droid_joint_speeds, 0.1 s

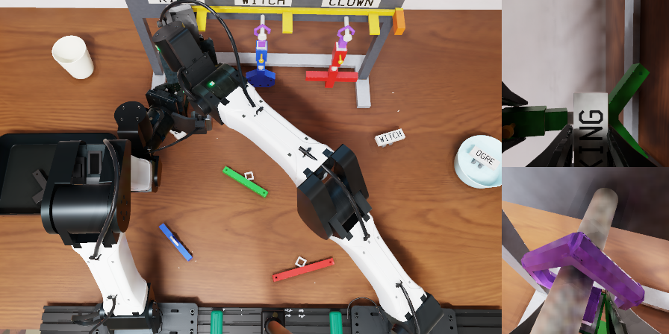R joints 46 147 139 -26 22 15, 532 187 170, 80 28 -53, 32 -95 -1, 29. L joints 1 117 40 66 25 90, 480 190 106, 90 -40 -16, -18 0 -98, 22. Camera 10 43 892, 34 1 -94, 1 -100 0

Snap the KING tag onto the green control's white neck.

[0.00, 0.00, 0.00, 0.00, 0.00, 0.00, 0.92, 0.02, -0.03, 0.08, -0.13, 0.09, 0.04, 0.94]
